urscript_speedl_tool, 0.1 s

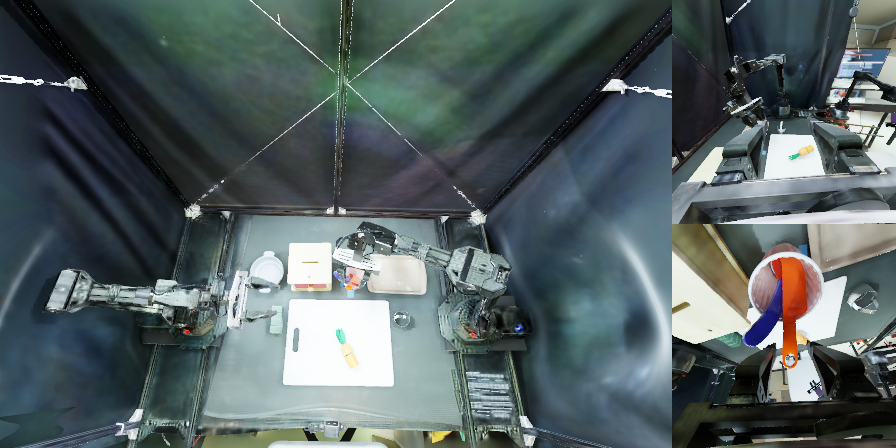R 68 970 257, -9 91 -42, 95 -4 -31, 44. L -150 824 175, 100 -9 0, -1 -10 -99, 62. Camera 1134, 2 90 44, 100 -2 0

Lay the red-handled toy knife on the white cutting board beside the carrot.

speedl(in_tool([0.000, 0.000, 0.012, 0.00, 0.00, 0.00]), a=5) # right
rq_move(78) # right
speedl(in_tool([0.000, 0.000, 0.000, 0.00, 0.00, 0.00]), a=5) # left
rq_move(0) # left
